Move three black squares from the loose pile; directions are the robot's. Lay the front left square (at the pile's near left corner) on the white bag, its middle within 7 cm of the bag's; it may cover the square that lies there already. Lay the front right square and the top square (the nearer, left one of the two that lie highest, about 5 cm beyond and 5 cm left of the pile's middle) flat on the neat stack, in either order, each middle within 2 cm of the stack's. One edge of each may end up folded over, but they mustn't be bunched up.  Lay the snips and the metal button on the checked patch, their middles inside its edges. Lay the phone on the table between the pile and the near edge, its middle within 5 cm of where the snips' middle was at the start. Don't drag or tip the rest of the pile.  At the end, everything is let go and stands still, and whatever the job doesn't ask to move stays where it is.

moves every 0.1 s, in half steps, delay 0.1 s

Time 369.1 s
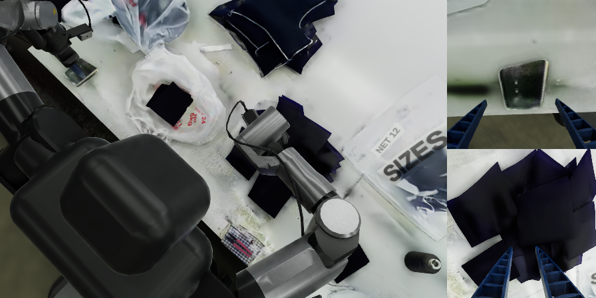C575 R536763317521597513583475550034e549673255 L372776392500600500571500429100e377657350

R494502517e488480522
R498500516501498496500
R497502511
R496502510
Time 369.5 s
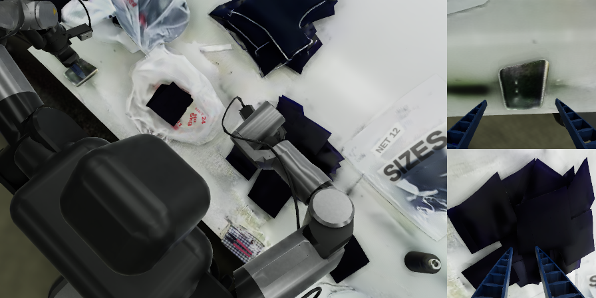C575 R534763320522597513583474550034e547671259 L372776392500600500571500429100e377657350

R497502511
R496502513e491486514
R496502507e494486511
R503498503
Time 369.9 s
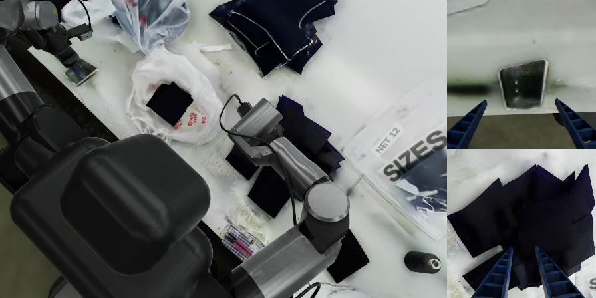C575 R533764322522597513582474550034e546670261 L372776392500600500571500429100e377657350

hold
hold
R501526499500502500492 L503528500
R501550499500502500492 L506554500
R500542494499500501494 L506542497
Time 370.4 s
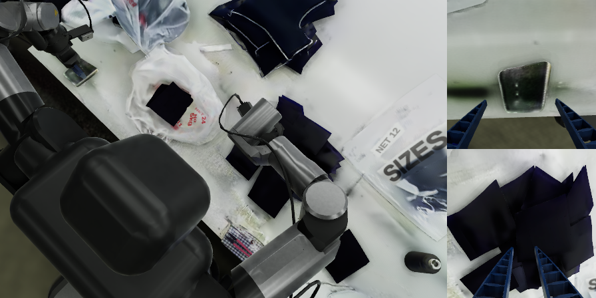C575 R534766322523596514583473550030e545671261 L372779392500600500571500429100e377659351

R500528494 L500522500
R500522500 L497516503
R501516499500500500474 L500512500500500500460
R501506499500500500474 L501504501500500500460
